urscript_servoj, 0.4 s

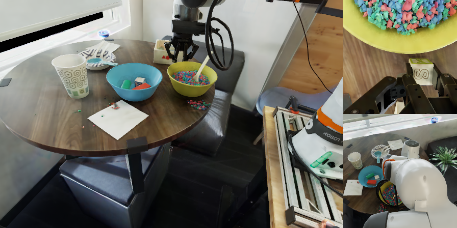R joints -11 12 -4 -124 7 133 40, 531 -126 33, -4 9 -100, 87 50 1, 29. Camera 342 534 359, 22 -73 -65, -93 -36 9
servoj([-0.1877, 0.2052, -0.0740, -2.1696, 0.1195, 2.3280, 0.6991])
rq_move(169)

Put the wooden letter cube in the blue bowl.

servoj([-0.1962, 0.1288, -0.0796, -2.1327, 0.0959, 2.2051, 0.7096])
rq_move(255)
